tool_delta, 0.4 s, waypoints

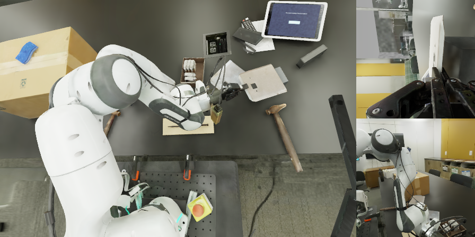R 130 804 366, 94 10 32, -9 99 -5, 5. Camera 954, -19 94 28, 98 20 0

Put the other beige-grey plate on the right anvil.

R489519515503500501495
